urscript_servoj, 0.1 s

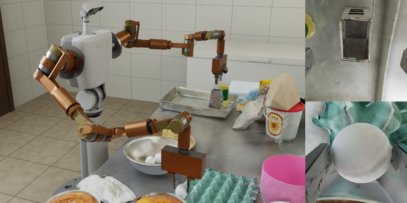R joints 150 -59 -90 -46 29 111 -90, 644 -555 87, -1 0 -100, 100 -9 -1, 42. L joints 15 49 -34 -78 -82 102 -39, 590 439 218, 0 0 -100, -12 -99 0, 67. Camera 940 -1676 850, -32 88 -34, 94 35 0
servoj([2.6170, -1.0269, -1.5763, -0.7948, 0.5116, 1.9310, -1.5741]) # right
rq_move(128) # right
servoj([0.2559, 0.8619, -0.5852, -1.3668, -1.4390, 1.7752, -0.6890]) # left
rq_move(51) # left

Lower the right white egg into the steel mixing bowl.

servoj([2.6563, -1.0079, -1.5762, -0.9000, 0.5318, 2.0519, -1.5951]) # right
rq_move(137) # right
rq_move(56) # left
